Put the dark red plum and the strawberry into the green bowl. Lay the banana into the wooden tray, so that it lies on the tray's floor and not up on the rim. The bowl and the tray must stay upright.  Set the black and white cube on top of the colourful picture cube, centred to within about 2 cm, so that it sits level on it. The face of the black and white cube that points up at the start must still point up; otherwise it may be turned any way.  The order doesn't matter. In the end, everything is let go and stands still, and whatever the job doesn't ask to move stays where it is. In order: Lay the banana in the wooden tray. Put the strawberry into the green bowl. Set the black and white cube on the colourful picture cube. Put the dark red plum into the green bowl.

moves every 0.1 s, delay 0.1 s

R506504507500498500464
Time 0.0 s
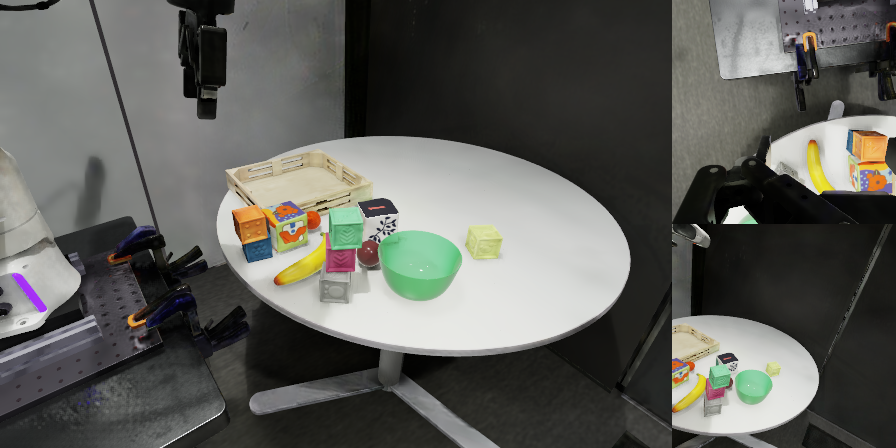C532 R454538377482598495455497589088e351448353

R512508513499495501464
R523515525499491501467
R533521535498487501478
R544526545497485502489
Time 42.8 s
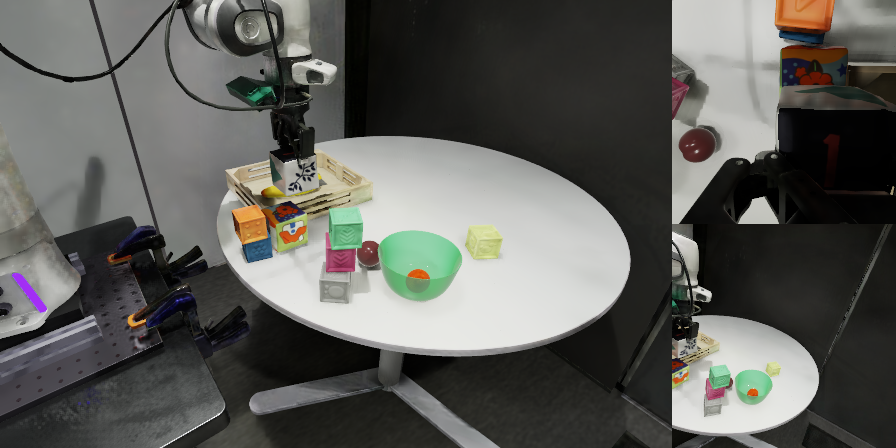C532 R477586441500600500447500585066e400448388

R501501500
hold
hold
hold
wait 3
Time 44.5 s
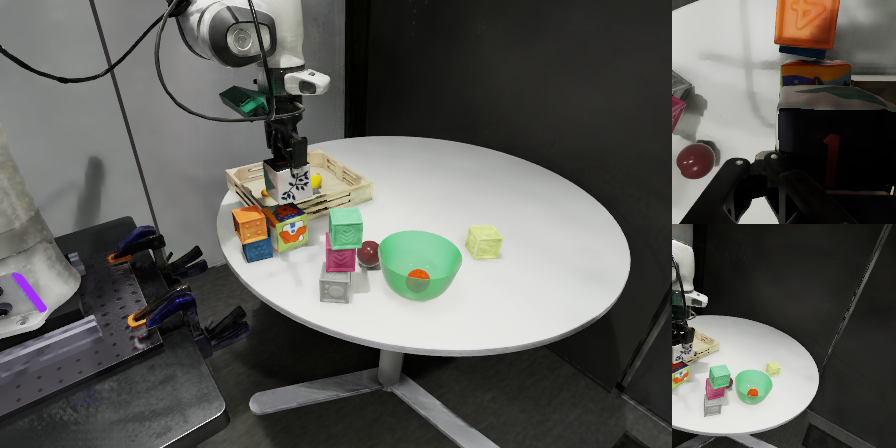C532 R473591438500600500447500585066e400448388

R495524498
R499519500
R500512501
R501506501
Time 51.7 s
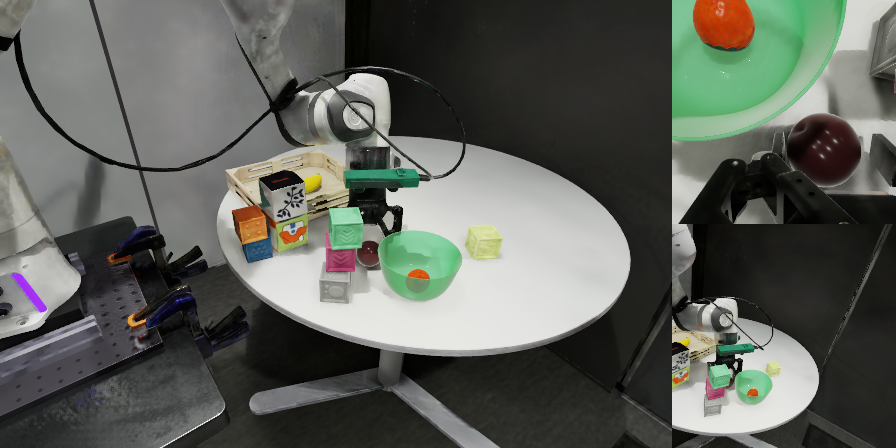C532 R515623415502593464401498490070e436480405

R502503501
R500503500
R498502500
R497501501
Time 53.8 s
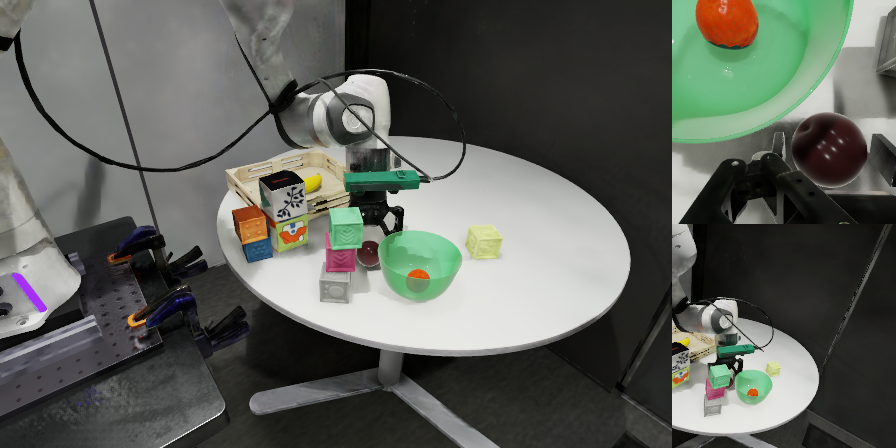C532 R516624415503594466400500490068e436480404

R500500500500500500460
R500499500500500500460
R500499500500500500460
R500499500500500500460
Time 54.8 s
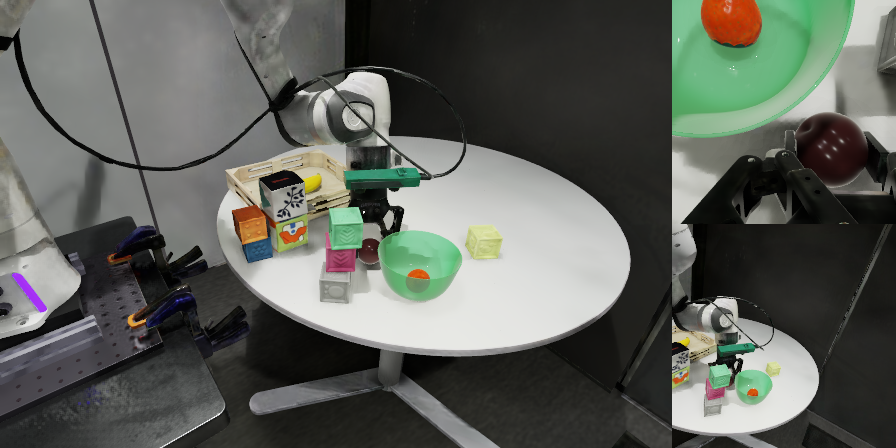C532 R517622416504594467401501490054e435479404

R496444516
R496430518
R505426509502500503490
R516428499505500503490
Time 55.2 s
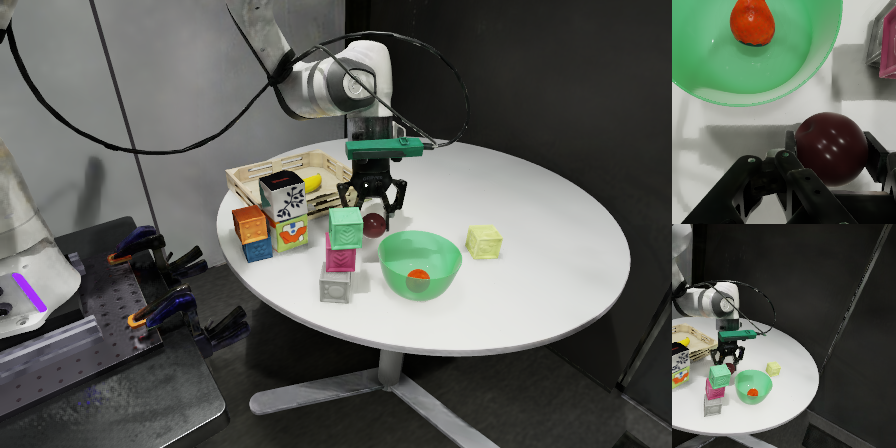C532 R518608421505594468401502490054e431472401

R528453479512499504490
R537479464517500506490
R538503459521500507490
R538518463523499506490
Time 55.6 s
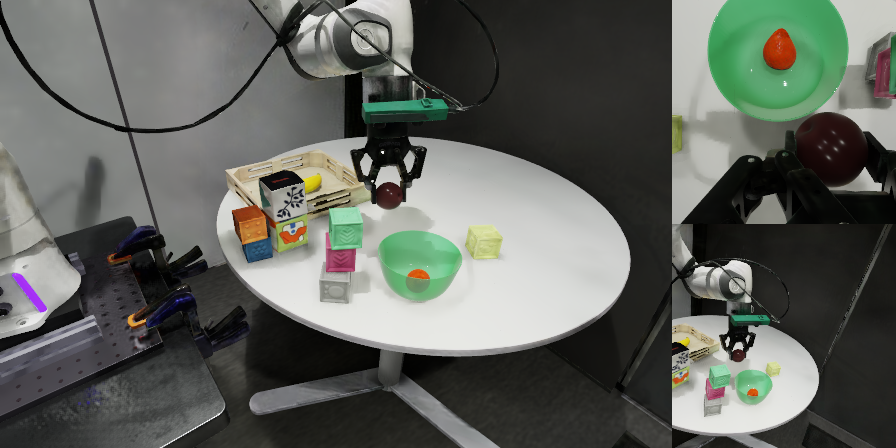C532 R525592414504597477400502491054e428465393

R533523475521498504490
R530523487518498502490
R522519501512498501490
R516514510508498501490
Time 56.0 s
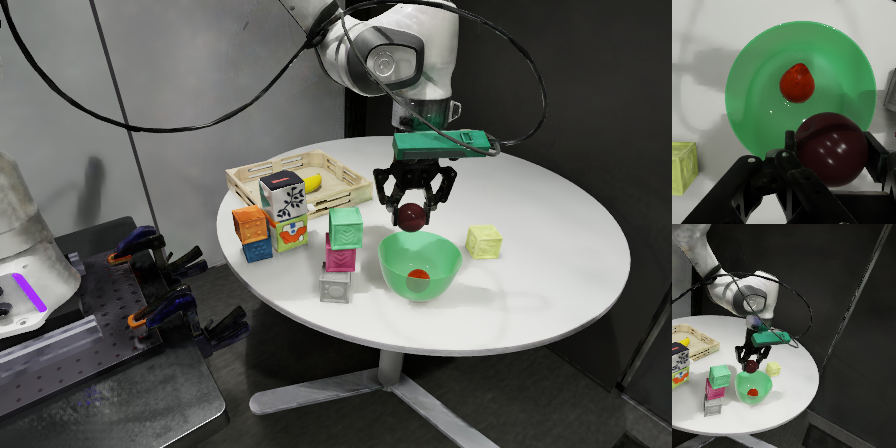C532 R532595401500600494400500492054e433467383

R512510515506498501490
R510508515505498501490
R510507512504498501490
R510507509504499501490
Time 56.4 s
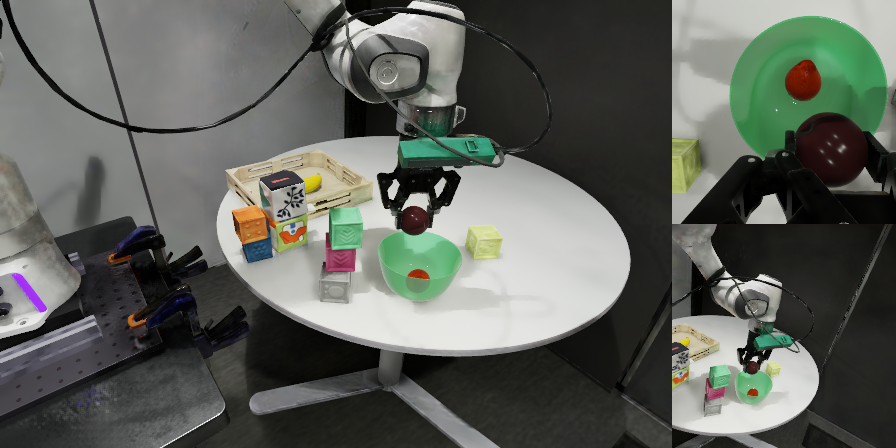C532 R534596402500600498400500491054e435468382

R508507507
R506506504
R503504501
hold
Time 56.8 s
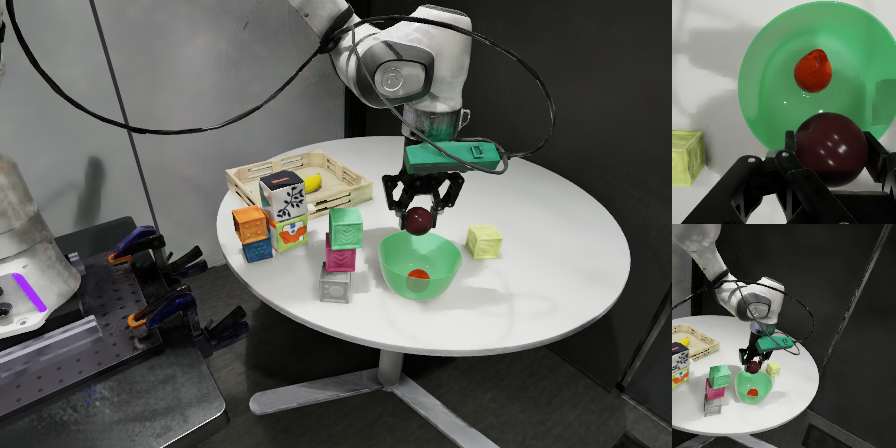C532 R536598404500600501401500490054e437470382

R499498499
R497497498
R496497498
R496497498
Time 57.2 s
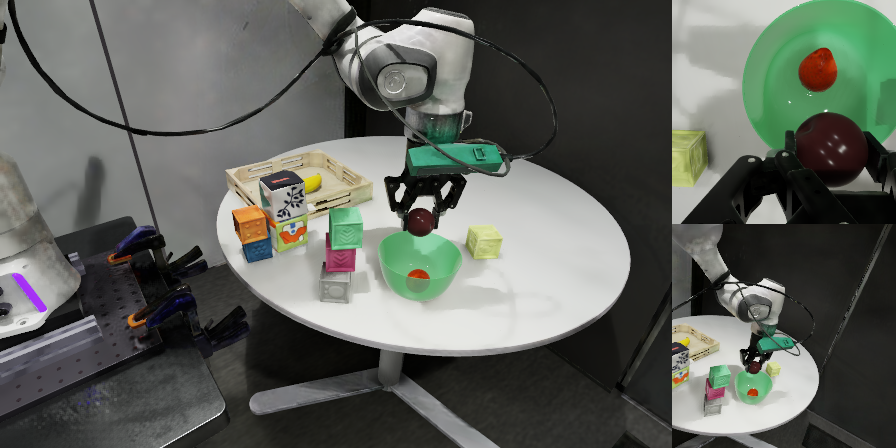C532 R537599405500600501401500490054e437471382

R496497498
R497497498
R498497498
R498497499
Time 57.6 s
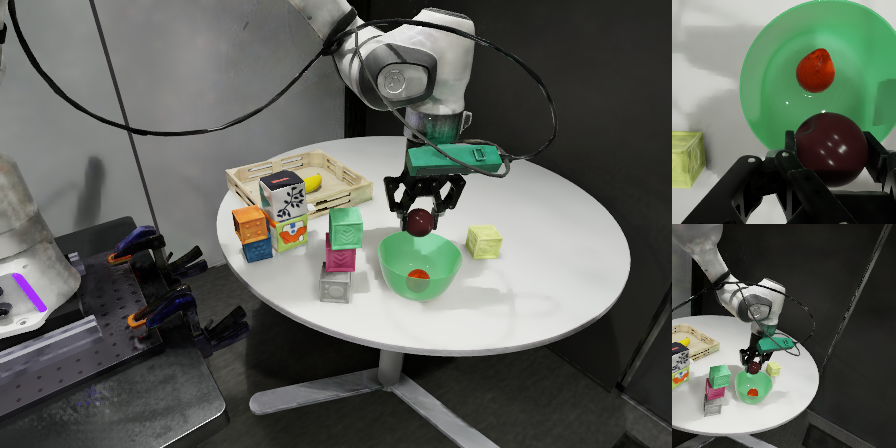C532 R536599404499600501401499490054e437471382

R498498500
R498498500
R498500500
R498500500
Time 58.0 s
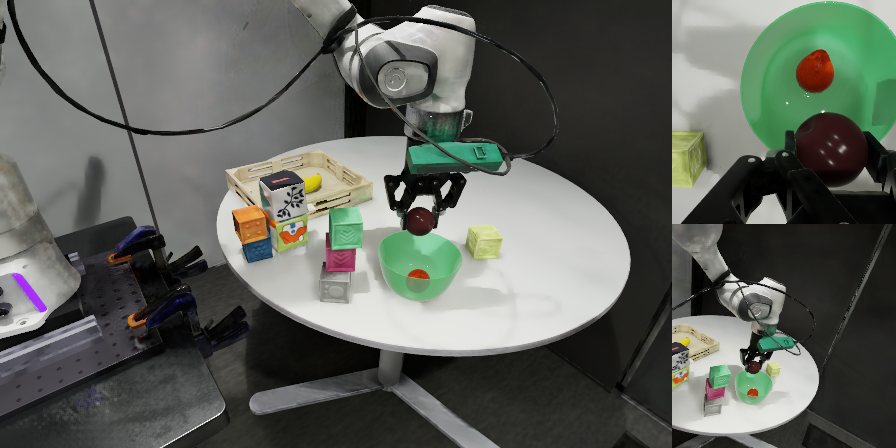C532 R537598404499600501401499490054e437471382

R498501500
R498501500
R498501500
R498501500
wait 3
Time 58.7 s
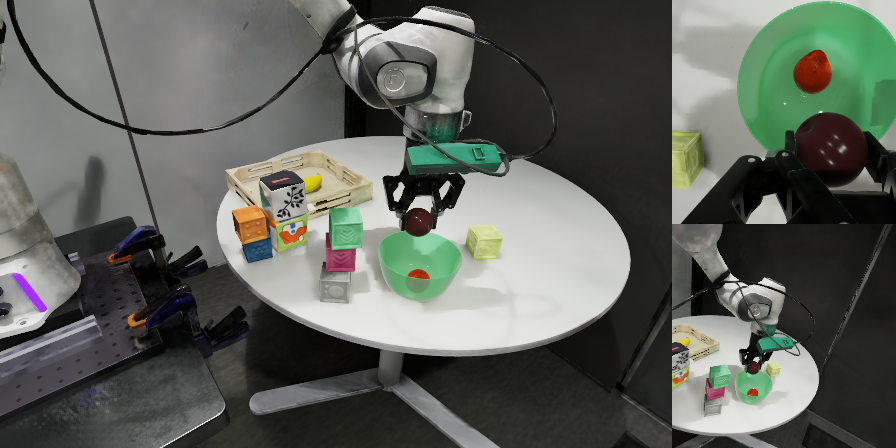C532 R536598404499600501401499490054e437471382

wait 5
R501510499
R501520498
R502534498
R504546498
R506550500
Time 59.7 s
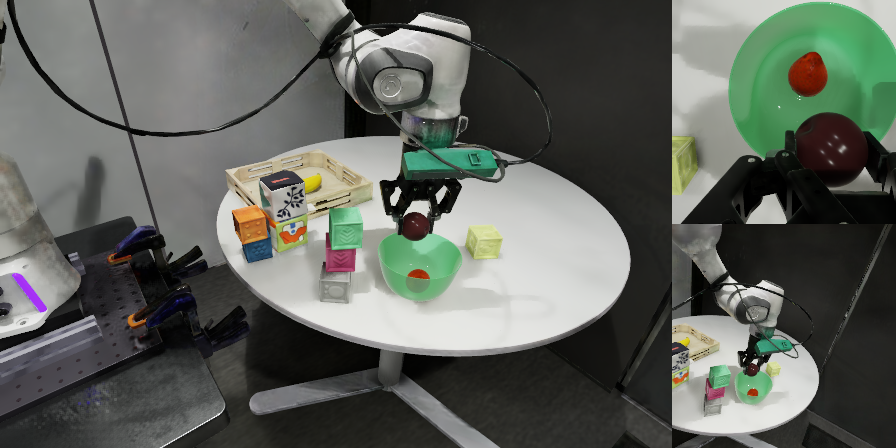C532 R534601403498600500401498490054e438472383

R507548500
R509538501
R510528502
R512517502
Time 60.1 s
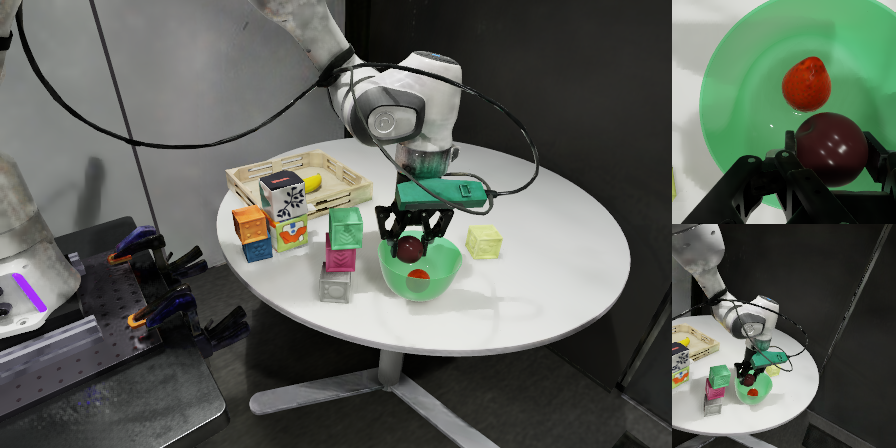C532 R533613403498600500400498490054e441477383

R513511502
R513507503
R513507502
R512507502
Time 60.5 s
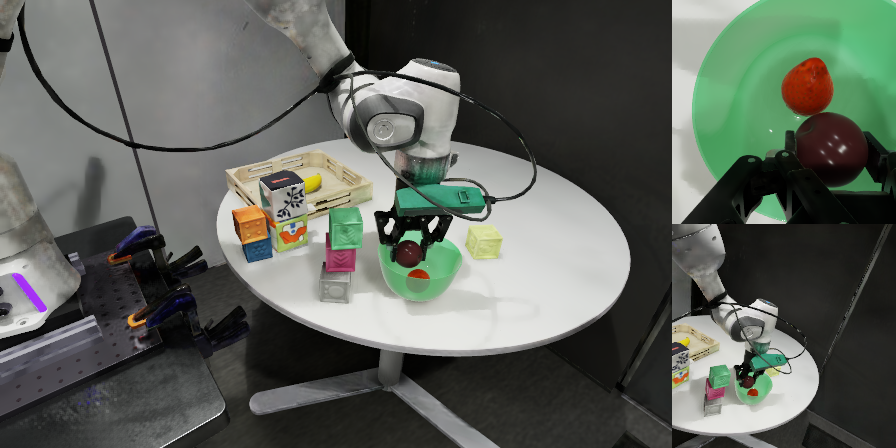C532 R533615403498600500400498490054e442478384

R512507502
R510507502
R508506501
R505504501
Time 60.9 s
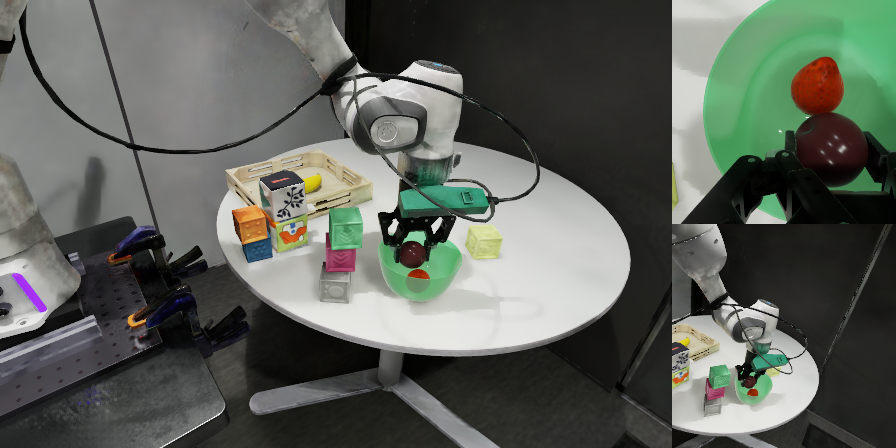C532 R535616403499600500400499490054e443479384

R502502500
hold
R499498500
R498498501
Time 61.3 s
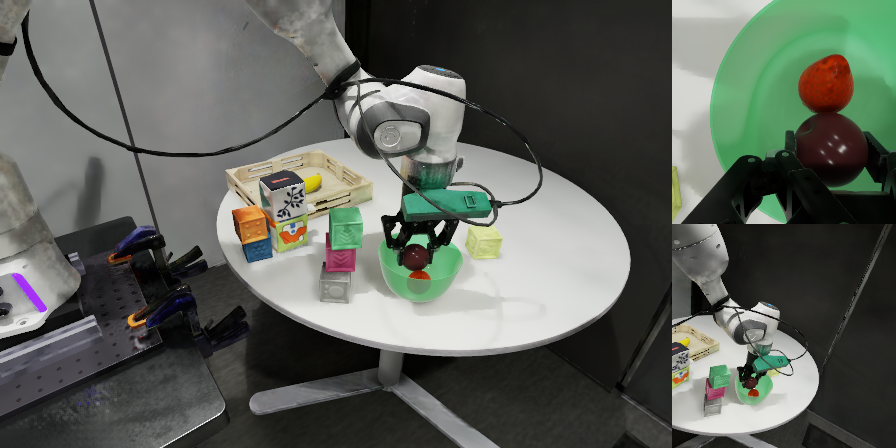C532 R536617403499600500400499490054e444481384

R498498501
R498498501
R498498501
R498498500
R498498500
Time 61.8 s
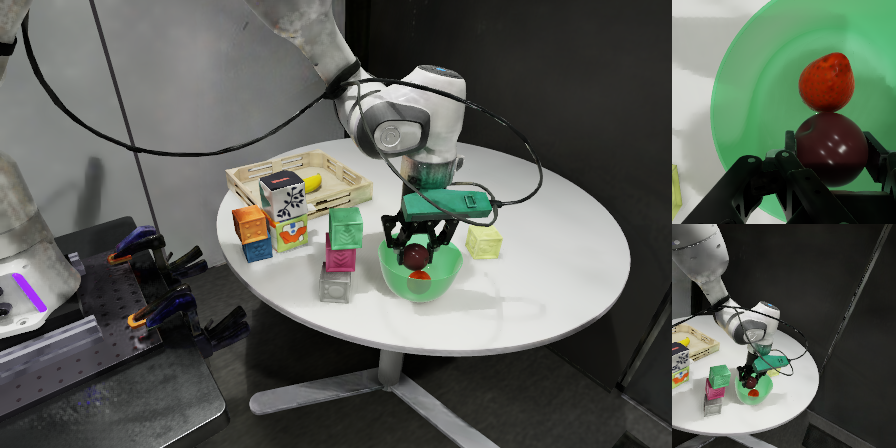C532 R536617404499600501400500490054e444481384

R498498499
R498498499
R498498499
R498498499
R498498499
R498499499
R497499499
R497500499
R497500499499500500514
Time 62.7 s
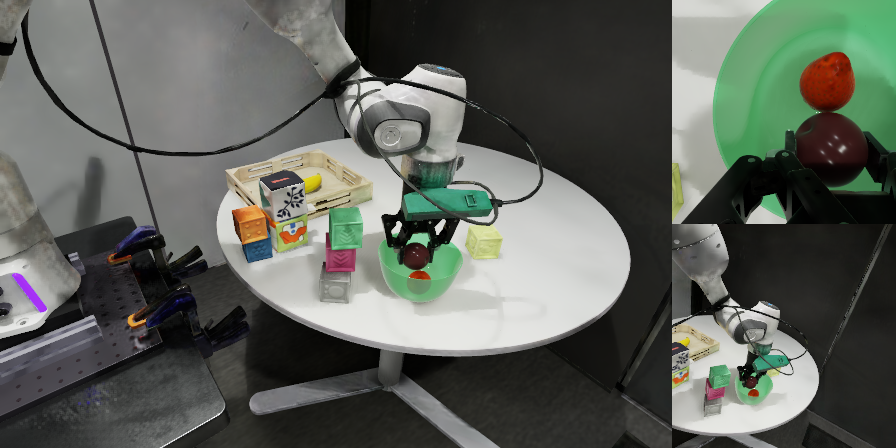C532 R537617404500600501400500490054e444481384

R498500499499500500509
R499499500499500500509
hold
R500490500
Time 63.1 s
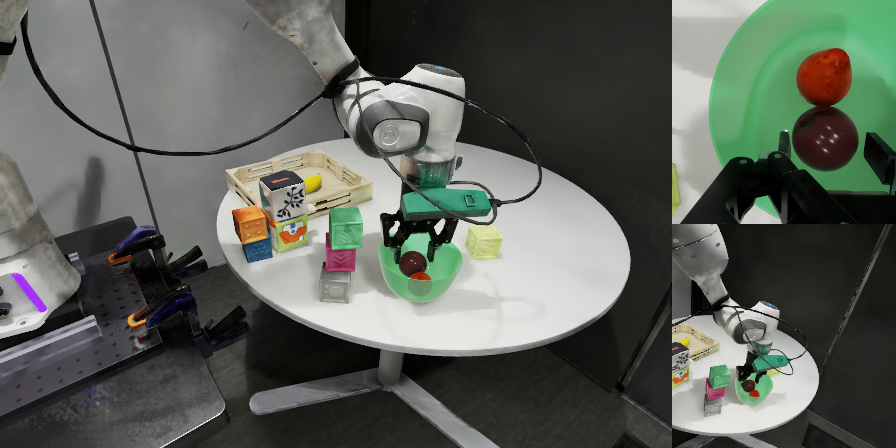C532 R536617403499600501401499490062e444480383

R500480500
R499462500
R498447500
R496440500
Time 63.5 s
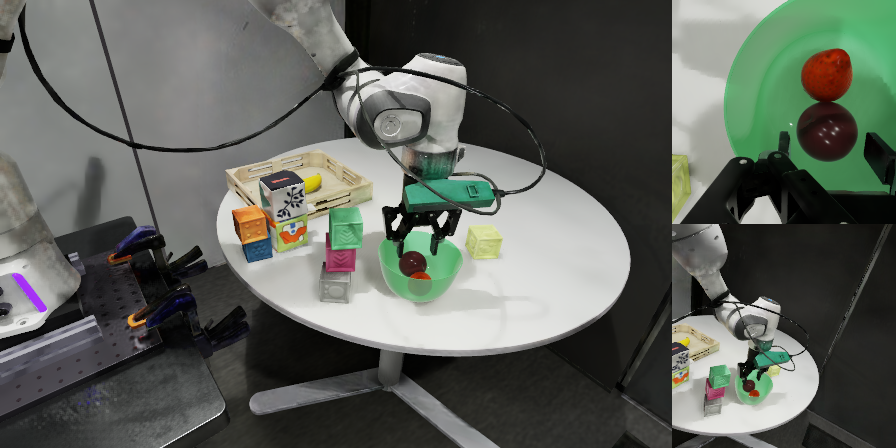C532 R537611403501600501401501489062e442477383

R494439500
R493448500
R492459500
R493477500
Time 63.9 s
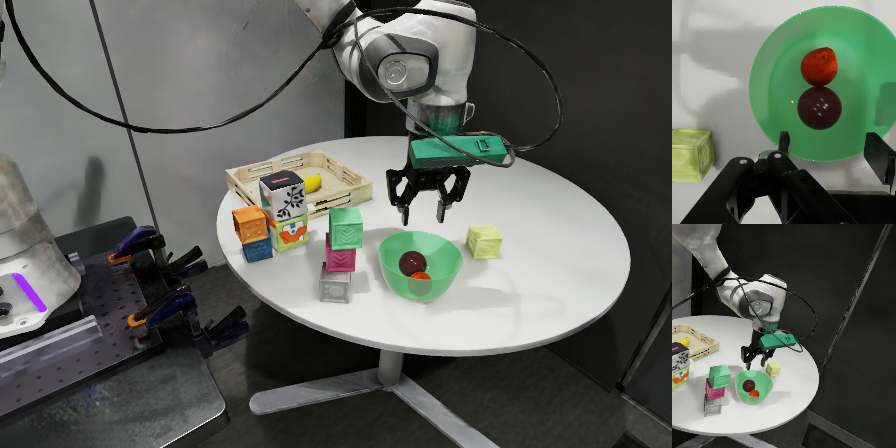C532 R538595404501600501401501489062e436470382

R494490500
R495499500
R496503500
R497503500
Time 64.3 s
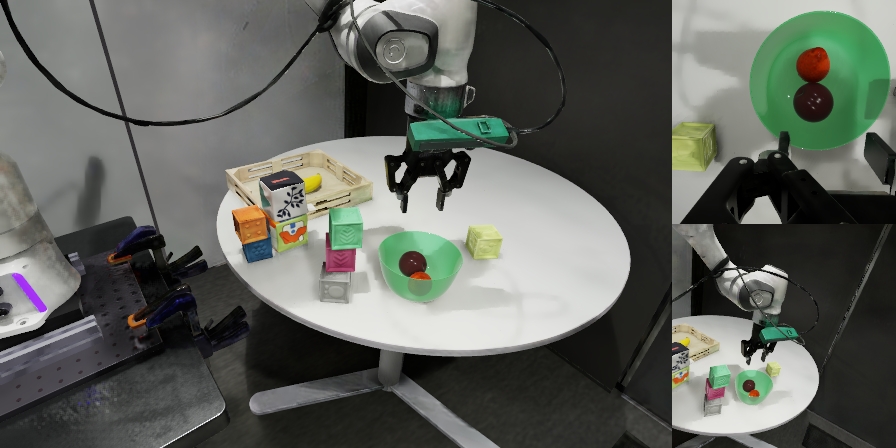C532 R537589403501600501401501489062e433467381

R499502501
hold
hold
R502500501
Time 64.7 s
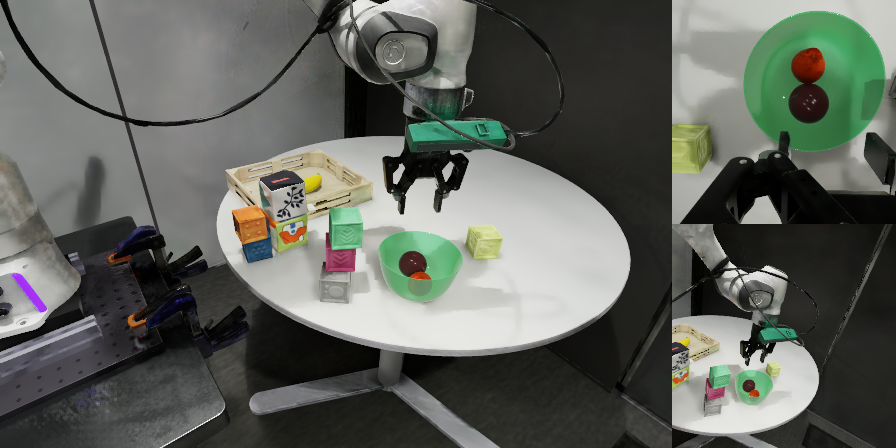C532 R535589403500600500401500489062e433467381

R503500501
R503500501
R504500501
R503501501
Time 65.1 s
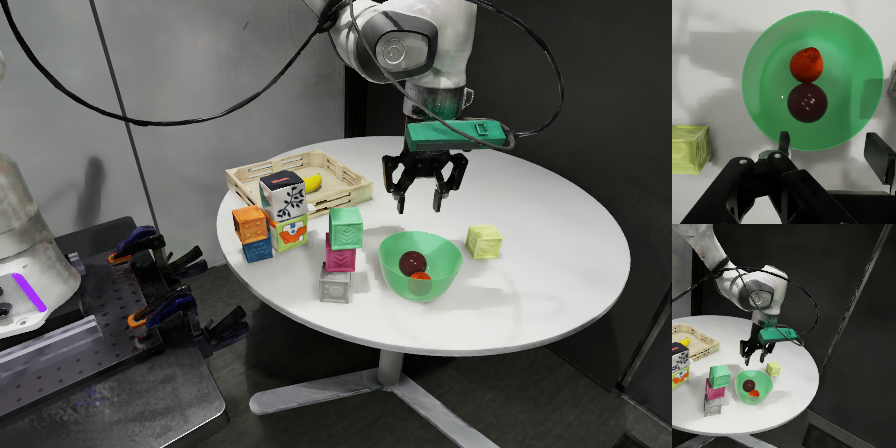C532 R535589403499600500400499490062e433467381

R503501500
R502502500
R502503500
R501502500
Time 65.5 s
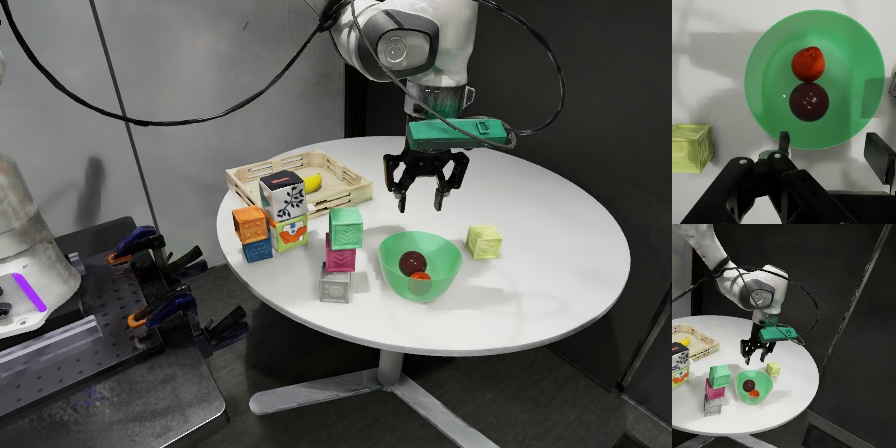C532 R536589404500600500400500490062e433467381

hold
hold
hold
hold
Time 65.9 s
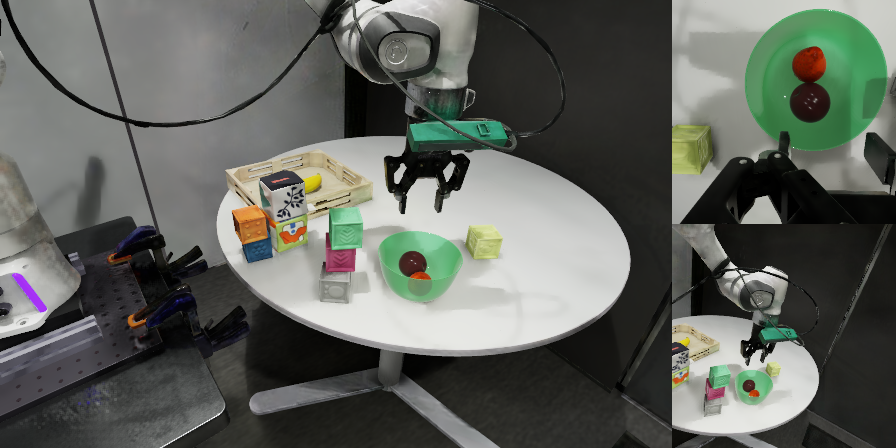C532 R536589404499600500400499490062e434467381

hold
hold
hold
hold
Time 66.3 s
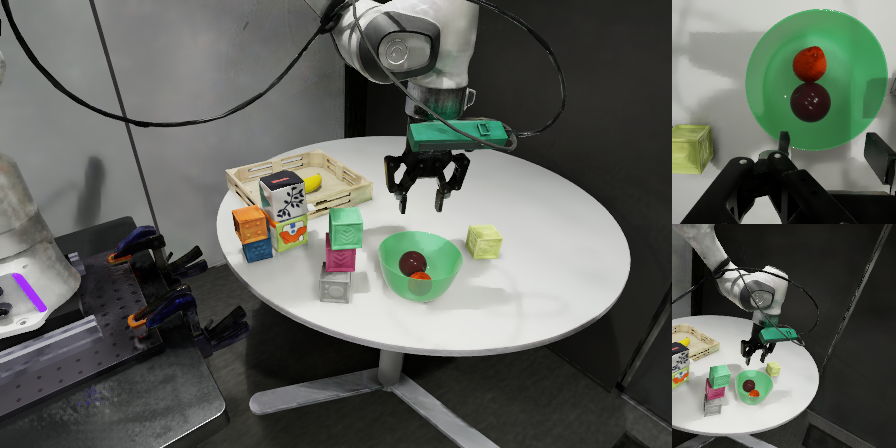C532 R536589404499600500400499490062e434467381

hold
hold
hold
hold
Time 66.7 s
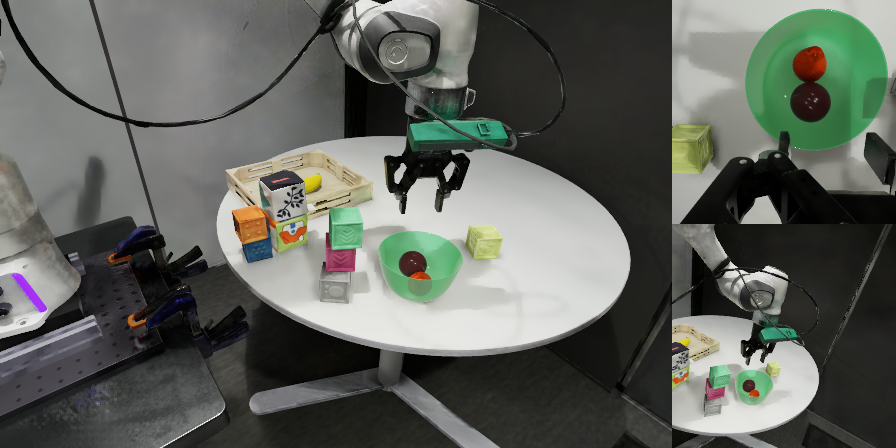C532 R536589404499600500400499490062e434467381

hold
hold
hold
hold
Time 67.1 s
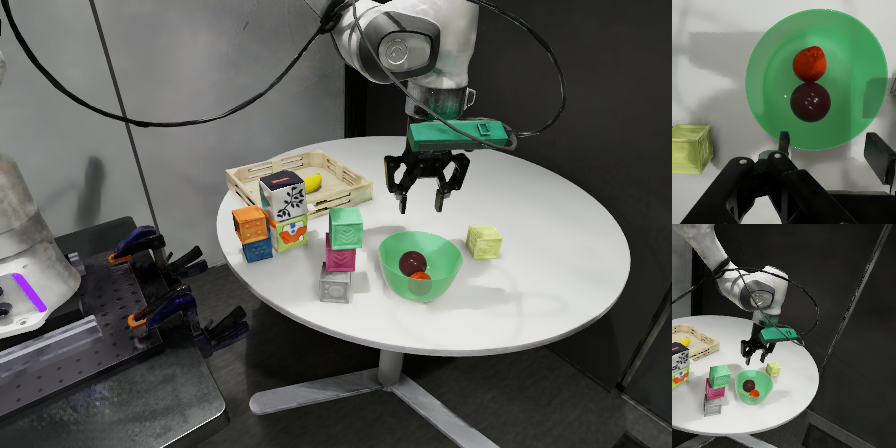C532 R536589404499600500400499490062e434467381

done
